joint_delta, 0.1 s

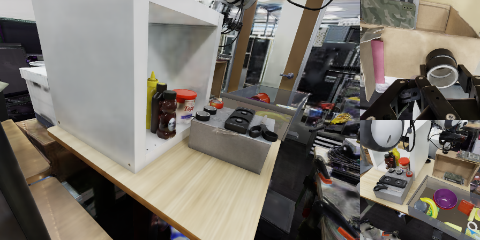R joints -23 26 1 -83 9 124 -30, 715 -259 278, 29 3 -96, -8 100 1, 46. Camera 310 588 313, 46 -79 -40, -84 -54 10

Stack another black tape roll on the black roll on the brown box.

R506500498495493507514460
